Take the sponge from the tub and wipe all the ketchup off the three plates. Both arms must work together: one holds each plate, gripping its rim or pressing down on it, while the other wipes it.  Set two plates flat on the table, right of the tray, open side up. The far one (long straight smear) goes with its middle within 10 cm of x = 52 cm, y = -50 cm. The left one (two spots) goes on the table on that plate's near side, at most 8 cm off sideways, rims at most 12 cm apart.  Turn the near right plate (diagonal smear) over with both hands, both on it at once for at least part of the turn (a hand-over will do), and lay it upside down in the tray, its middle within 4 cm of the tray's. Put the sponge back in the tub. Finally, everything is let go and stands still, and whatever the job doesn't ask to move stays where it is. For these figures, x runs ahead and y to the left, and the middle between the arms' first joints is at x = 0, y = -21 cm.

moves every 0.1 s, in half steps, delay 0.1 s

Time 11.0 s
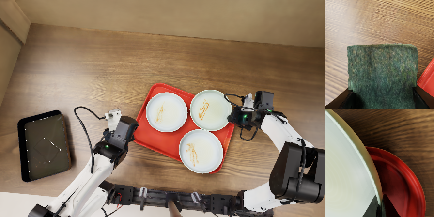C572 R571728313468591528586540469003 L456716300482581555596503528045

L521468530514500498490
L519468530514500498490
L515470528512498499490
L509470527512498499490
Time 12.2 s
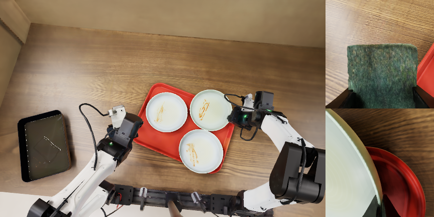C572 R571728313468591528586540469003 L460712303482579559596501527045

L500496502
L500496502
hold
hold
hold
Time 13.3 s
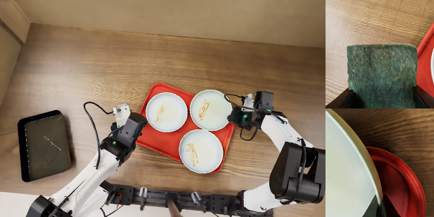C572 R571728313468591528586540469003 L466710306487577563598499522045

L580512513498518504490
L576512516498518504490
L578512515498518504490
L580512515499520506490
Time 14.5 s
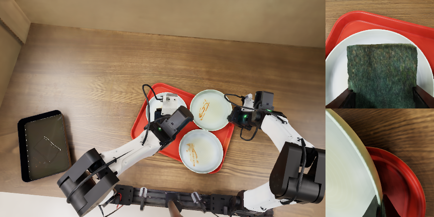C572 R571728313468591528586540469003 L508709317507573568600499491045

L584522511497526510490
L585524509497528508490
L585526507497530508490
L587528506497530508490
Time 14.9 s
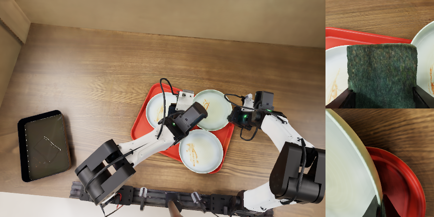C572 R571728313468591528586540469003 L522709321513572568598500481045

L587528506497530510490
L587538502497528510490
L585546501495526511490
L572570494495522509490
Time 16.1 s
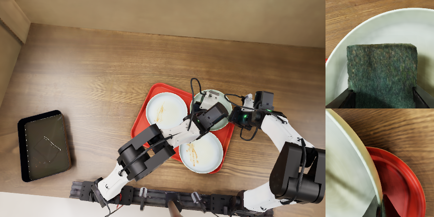C572 R571728313468591528586540468003 L548725327523571567594502465045

L521528522495506507490
L504538485493506509490
L493548458493506511490
L476552432493506511490
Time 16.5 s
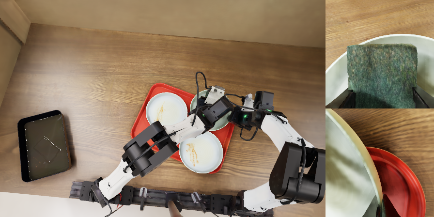C572 R571728313468591528586540468003 L552723331525570567593501464045

L461558408493504511490
L465542423493504509490
L460536434493502509490
L455536441493502509490
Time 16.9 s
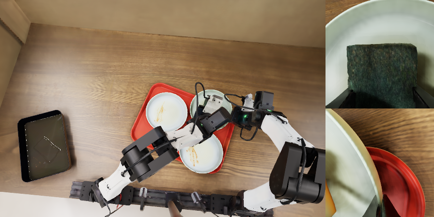C572 R572728313469591528586540468003 L550727323525570566593502463045

L455532459493502509490
L462528480493502509490
L477524513493502509490
L490518535493502509490
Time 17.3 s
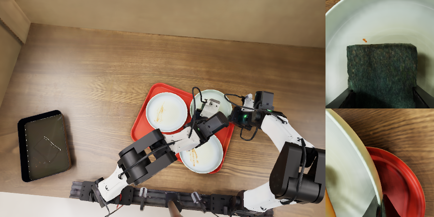C572 R572728313469591528586540468003 L548727319525570566593502463045

L502512558493502509490
L518514570495504509490
L521528542493506511490
L520538516493508511490
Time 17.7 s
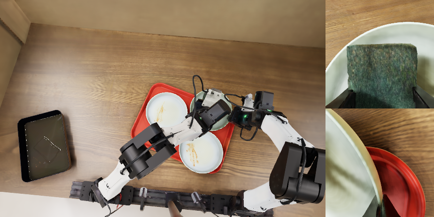C572 R571728313468591528586540468003 L550723330524570567594501466045

L508544479493508509490
L497546456493508509490
L478550432493506509490
L463556407493506511490
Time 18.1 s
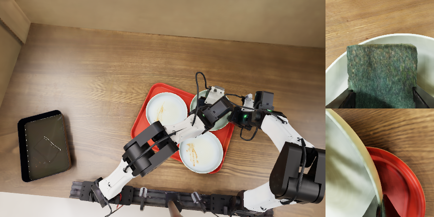C572 R571728313468591528586540468003 L552725330524570567593501464045

L465538423493504509490
L460536432493504511490
L455536441493502509490
L455532459493502509490
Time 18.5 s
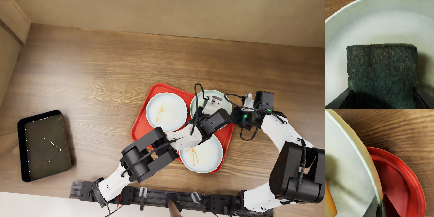C572 R572728313469591528586540468003 L549727321525571566593502463045

L462528480493502509490
L477524515493502509490
L490518535493502509490
L504512558495502509490
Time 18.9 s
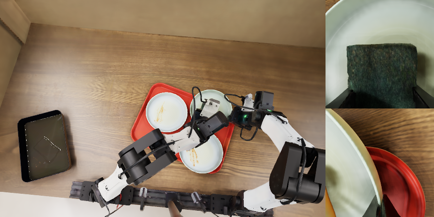C572 R571728313468591528586540469003 L548727320525571566593502463045

L518514568495504509490
L521530542493506511490
L518538516493508511490
L506544479493508509490
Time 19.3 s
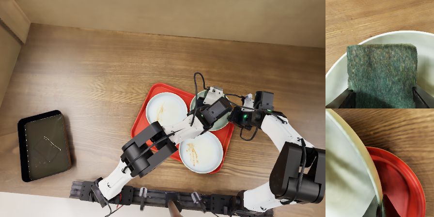C572 R571728313468591528586540469003 L551723331524570567594502465045

L495546456493508509490
L485516455493506509490
L479486454491506511490
L478452466495504509490
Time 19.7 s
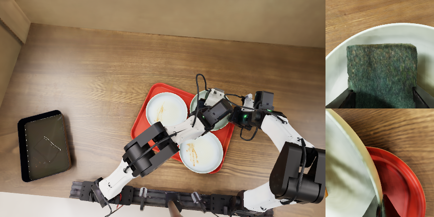C572 R571728313468591528586540469003 L551725329523572565593503464045

L464430480498502500490
L444432488496502500490
L428456486492502505490
L418470491491502507490
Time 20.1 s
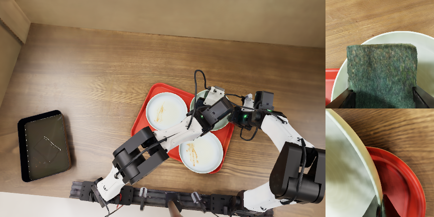C572 R571728313468591528586540469003 L547713327524572565593502464045

L414478489489502509490
L420478487489504509490
R500476500 L414466487489506507490
R500452500 L404456489489506507490
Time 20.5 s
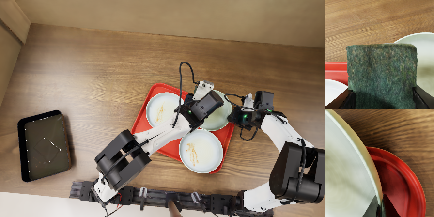C572 R571728313468591528586540468003 L535705328521574564594503466045

R503410506 L394452488489506507490
R504372516510500497497 L394450490489508505490
R507392525516500496497 L430478486489510505490
R507434525516500496497 L466506482491510505490
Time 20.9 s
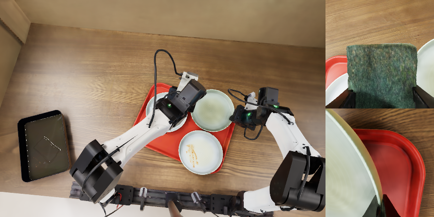C572 R571717311468592524586539467003 L519692329519575563595502469045

R503476512506500497497 L489530477489512507490
R500490502 L493538475489510507490
R500490504 L491536475489510507490
R501490506 L491536477489508507490
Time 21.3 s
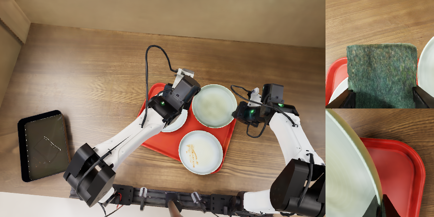C572 R572713312469591527586539468003 L517691329520576562594502467045

R501490506 L494524483492506505490
R501490506 L499512490
R500492502 L499506494
R500496502
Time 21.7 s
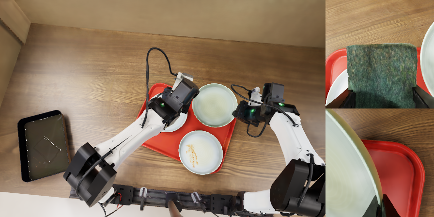C572 R572712313469591527586539468003 L516694327520579559593503464045

R500496500
hold
hold
hold
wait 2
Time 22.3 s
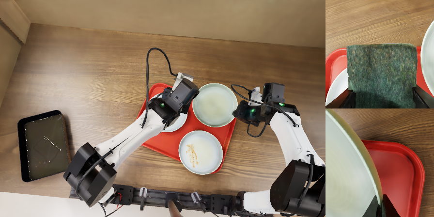C572 R572711313469591528586539468003 L516695327520579558593503464045

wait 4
R526502513498508502497
R551504528496516504497
R567508539494520505497
R574524536489522507497
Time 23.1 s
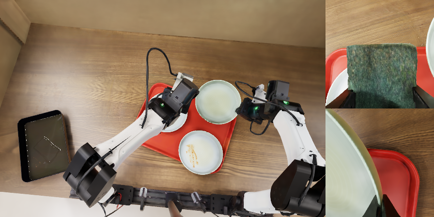C572 R576709316471591531585539465003 L516694327520579559593503464045

R572530532487522510497
R570528534489522511497
R572526536489522511497
R570526536489522511497
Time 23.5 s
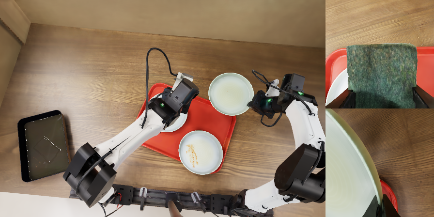C572 R589710323473591530580539454003 L516694327520579559593503464045

R568528537491522511497
R568528537491522513497
R570530536489524513497
R568530535489524513497
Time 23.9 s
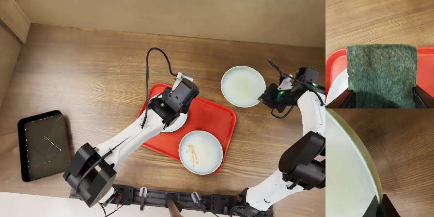C572 R602710329474592531573539444003 L516694327520579559593503464045

R566542535489522513497
R566554535491522513497
R560562530491520513497
R540572516491514511497
